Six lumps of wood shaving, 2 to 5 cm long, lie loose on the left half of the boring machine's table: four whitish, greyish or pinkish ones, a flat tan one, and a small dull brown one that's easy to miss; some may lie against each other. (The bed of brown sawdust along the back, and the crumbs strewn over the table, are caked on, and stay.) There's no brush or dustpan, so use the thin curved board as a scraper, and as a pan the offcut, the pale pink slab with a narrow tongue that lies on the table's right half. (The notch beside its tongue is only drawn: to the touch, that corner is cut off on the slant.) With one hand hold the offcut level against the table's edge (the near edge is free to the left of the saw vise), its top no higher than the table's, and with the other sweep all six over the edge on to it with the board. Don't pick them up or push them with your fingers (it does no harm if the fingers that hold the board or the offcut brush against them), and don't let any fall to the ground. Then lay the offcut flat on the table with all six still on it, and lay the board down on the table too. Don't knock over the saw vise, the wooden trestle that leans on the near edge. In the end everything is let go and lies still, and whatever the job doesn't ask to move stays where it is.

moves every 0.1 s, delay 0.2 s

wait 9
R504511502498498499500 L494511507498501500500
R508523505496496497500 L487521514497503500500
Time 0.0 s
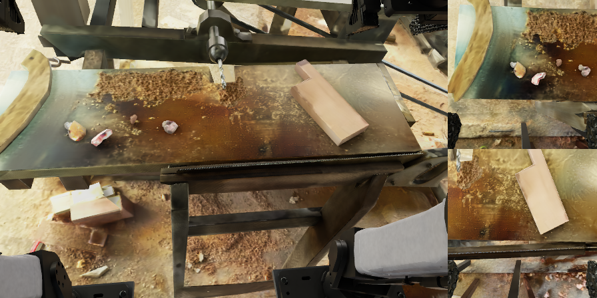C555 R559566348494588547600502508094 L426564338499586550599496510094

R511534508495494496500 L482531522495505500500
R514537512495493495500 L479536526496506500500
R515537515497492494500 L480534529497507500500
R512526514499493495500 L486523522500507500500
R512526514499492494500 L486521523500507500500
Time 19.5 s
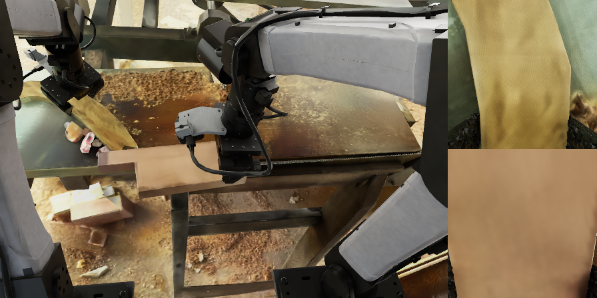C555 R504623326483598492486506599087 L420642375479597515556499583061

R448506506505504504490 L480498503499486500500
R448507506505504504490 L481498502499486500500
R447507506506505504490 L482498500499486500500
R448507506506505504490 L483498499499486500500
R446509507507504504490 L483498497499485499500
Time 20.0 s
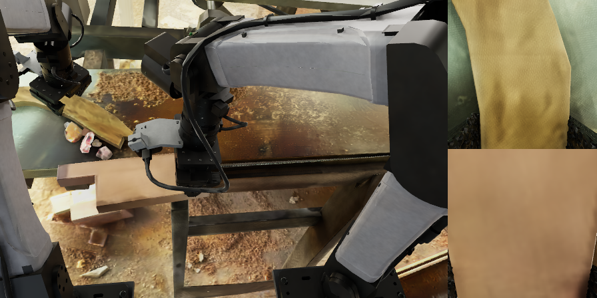C555 R488623320483598491486507599087 L413642375476596512541499591061

R444511509507504504490 L483498496499484499500
R450512512507504504490 L485498496499486499500
R452519515507504504490 L486498492499484499500
R454525518507504504490 L487497488498482499500
R461534521507503505490 L488497481498480499500
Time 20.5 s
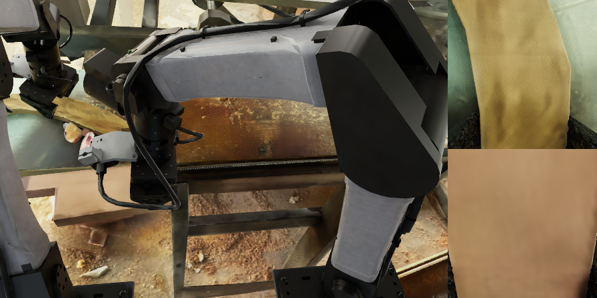C555 R473625315484598490487508599087 L408642372475596507523499597061

R468538522508502505490 L490497477498480499500
R476531522508502506490 L493497478498484499500
R479530522508502506490 L497497476498484499500
R483530520507502505490 L498497476498484499500
R485532519506502503490 L499497478498485499500
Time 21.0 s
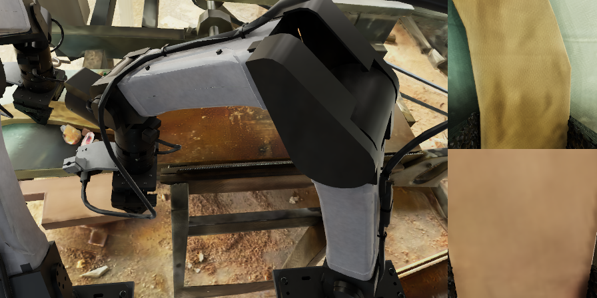C555 R466634317483598492489507599087 L405642367473596503503498600061

R488531518506502503490 L500497480498486498500
R489527518506502503490 L500497483498489498500
R489523519506503503490 L500497485498491497500
R489522521506504503490 L501497488498493497500
R489523522506504503490 L501498490498494497500
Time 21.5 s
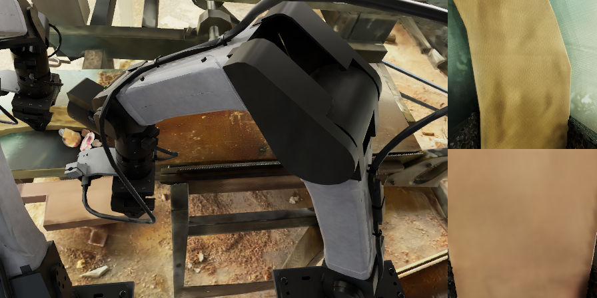C555 R465639318482598492490507599087 L405642363472596500489497599061

R489523523507504503490 L501498490498495497500
R489521523507504503490 L502498491498495497500
R490518522507504504490 L502498492498497497500
R491516521507503503490 L503498494498499497500
R491515520506503503490 L504498495498500498500
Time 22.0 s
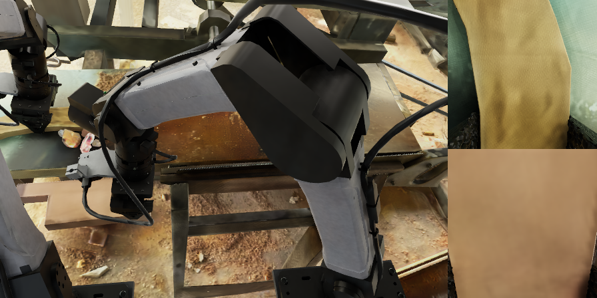C555 R464642319483598492492507599087 L404642362472596498483497599061

R492515519506503503490 L504498496498501498500
R492515519506502503490 L504498496498501498500
R492513518506502503490 L503498497
R492508514505501503490 L503498497
R492503508504500504490 L503499499
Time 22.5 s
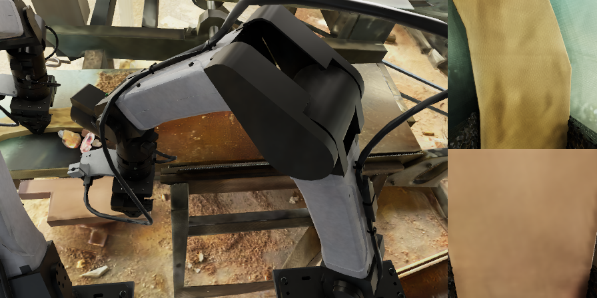C555 R464645322483598495494504600087 L405642361473596497482498598061

R492499505503500504490 L502499500
R494499502502500503490 L501499502
R497498501 L501499502
R498498500 L501499503
R500498499 L501499503
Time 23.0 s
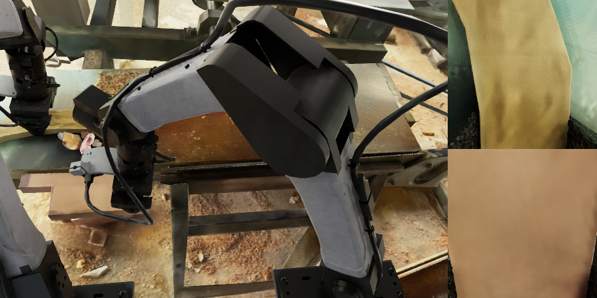C555 R462646324480598498495500600087 L405642360474597496482500598061

R500498498 L500499503
R500498498 L500499503
R500498499 L500499503
R500498500 L500499503
R500498500 L500499503
R500498500 L500499503
R500498500 L500499503
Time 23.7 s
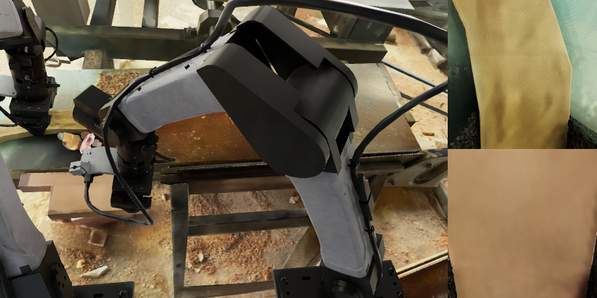C555 R462646324480598498495501600087 L405642360475597495483500598061

R500498500 L499499503
R500498500 L499499503
R500498502 L499500503
R499499504 L499501503502500500500
R499499505 L499501503
R499500506 L499501503
R498500506 L500500501
R498500506 L500500499501500500500
R498500505 L500500495
R497500504 L501499491
R497500504 L501500484
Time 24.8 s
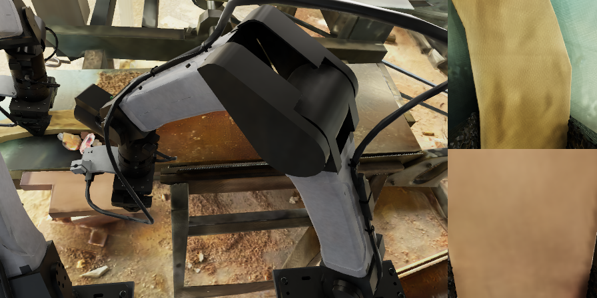C555 R462646325480598499496501600087 L405642360475597495483500599061

R497499504 L500499480
R497500504 L499500479
R498500502 L497500480503500502500
R499502501 L496500482503500502500
R500502501 L496500482503500503500
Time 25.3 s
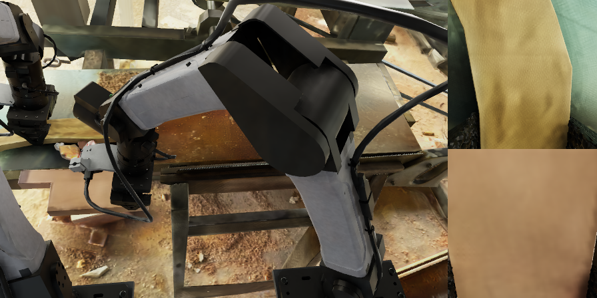C555 R462645325479598499495500600087 L408641351477597493484503599061

R500502501 L495501482504500503500
R500502501 L495501482504500503500
R500502501 L495501481504501503500
R500502501 L494501483504501503500
R500501502 L495501483504501503500
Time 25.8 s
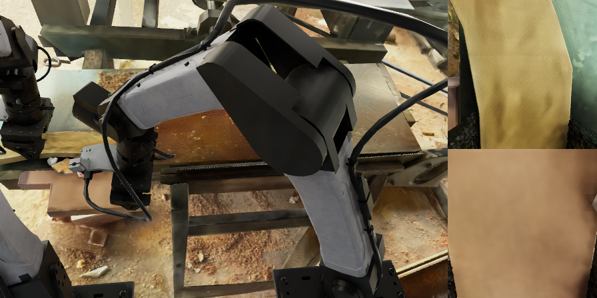C555 R461646325480598498495501600087 L408642342477597494484503599061

R500500502 L495501483504501503500
R499500502 L495501483504501503500
R499500502 L495501483504501503500
R500500502 L495501485504501504500
R499500502 L495502487504501504500
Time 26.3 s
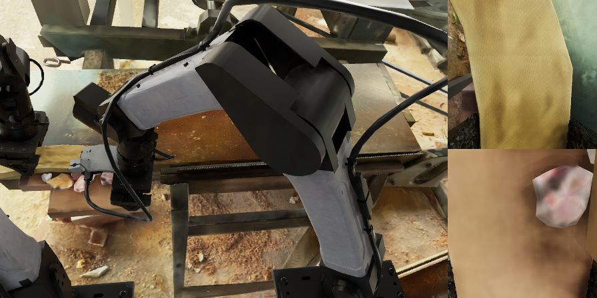C555 R462646325480598498494501600087 L409642334478597494486503599061

R499499502 L495502492503501503500
R499499502 L496502495502502503500
R499499502 L496502498502502503500
R499499502 L496501499502501503500
R499499502 L496499499501501503500
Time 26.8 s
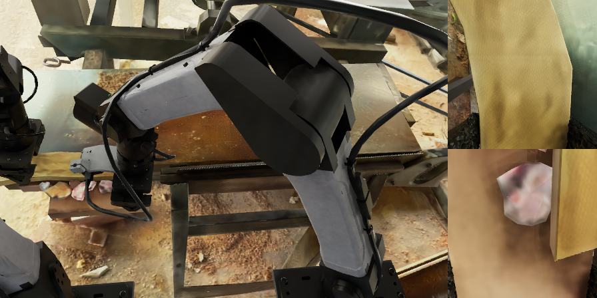C555 R462646325480598497494502600087 L408641331477597497486500599061

R499499502 L496496499501501503500
R499499502 L495493508
R499499502 L494490517
R499499502 L493488531
R499499502 L492490543
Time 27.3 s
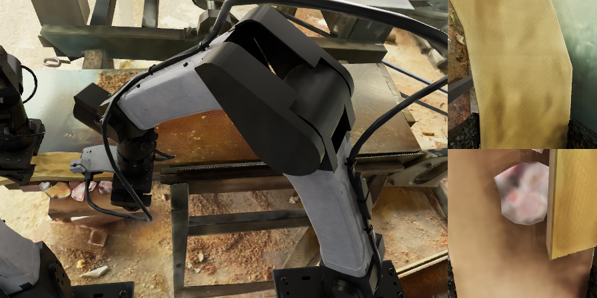C555 R462646325480598497494502600087 L408640331477597498487499599061

R499499502 L495497539
R499499502 L497502536498498501500
R499499502 L497503534497497501500
L496502535498497501500
L496503537498497502500
